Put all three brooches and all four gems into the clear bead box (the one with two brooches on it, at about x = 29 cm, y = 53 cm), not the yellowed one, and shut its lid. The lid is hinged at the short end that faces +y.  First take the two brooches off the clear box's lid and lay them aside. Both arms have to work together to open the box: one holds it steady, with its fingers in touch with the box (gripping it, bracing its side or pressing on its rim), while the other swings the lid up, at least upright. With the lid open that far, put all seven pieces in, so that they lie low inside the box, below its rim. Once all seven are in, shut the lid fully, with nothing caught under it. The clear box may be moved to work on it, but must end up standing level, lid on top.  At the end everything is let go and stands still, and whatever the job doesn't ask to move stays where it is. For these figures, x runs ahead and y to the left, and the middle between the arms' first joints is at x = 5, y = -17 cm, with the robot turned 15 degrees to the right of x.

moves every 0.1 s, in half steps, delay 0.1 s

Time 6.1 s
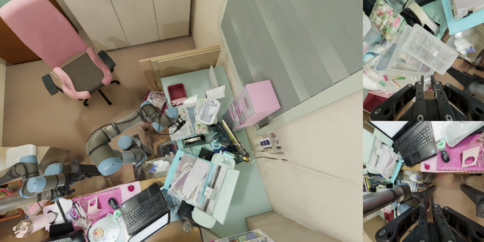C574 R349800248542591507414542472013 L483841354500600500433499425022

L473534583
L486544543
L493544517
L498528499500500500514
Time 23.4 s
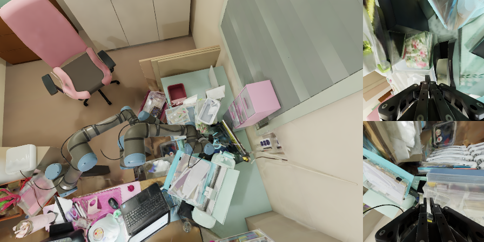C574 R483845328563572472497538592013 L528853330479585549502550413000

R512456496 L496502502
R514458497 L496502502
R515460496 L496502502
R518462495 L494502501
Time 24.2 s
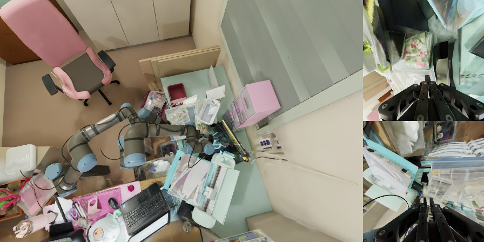C574 R488830328564572473498538593013 L529853330479585548502550413000

R506480494 L496500502
R489484495 L496500502
R478484497
R479484498
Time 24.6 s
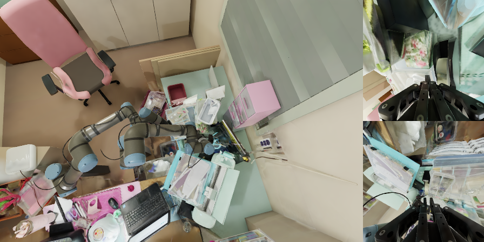C574 R487827327563572472498538592013 L528853330478585548502550413000

R492488502
R499496502
R499496502
R499496502
R499496502
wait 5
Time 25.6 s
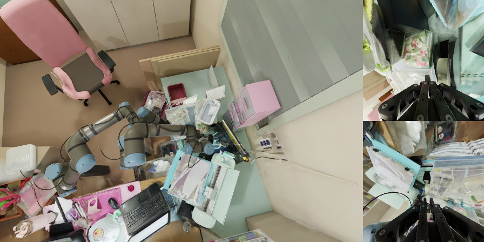C574 R486826327563572472498538592013 L528853330478585548502550413000

hold
R494520494514500497507 L507494493
R489538488527500496507 L516486487
R481566478544500496517 L510472456
R480578472554498495510 L496466430
R492584476547498495514 L457460416503502499500
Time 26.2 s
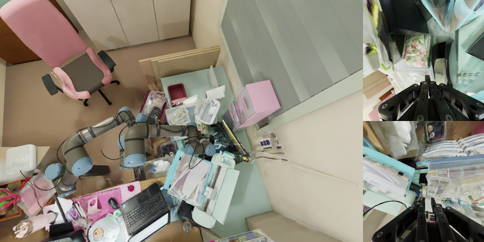C574 R483835325566575490498515599030 L528850323478585549502550414000

R508580481534498496505 L430458425504502498500
R524566492516500498505 L397468460528512487500
R528562494506500502500 L389478491549520477500
R527544499 L403488512554522476500
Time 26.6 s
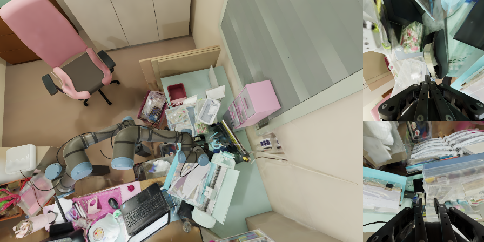C574 R486847323567574502498500600035 L512844315487577562501563422000

R526538498 L426490513545516479500
R516528498 L464496507524508489500
R510520499 L486498500511504495500
R503514499
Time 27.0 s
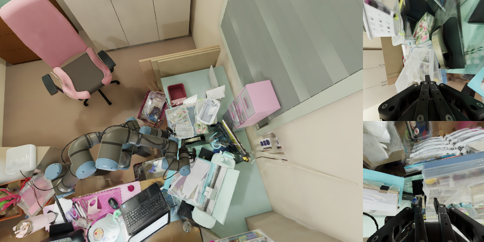C574 R489850323567574502498500600035 L503842317498564577502577436000

R503512499
R501510498500500500466
R501510498500500500466
R501510498500500500468
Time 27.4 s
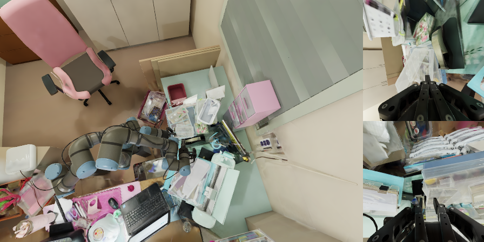C574 R490851323567574502498500600016 L503842317498564577502577436000

R501512498499500502485
R501508498
R499508497
R499508497
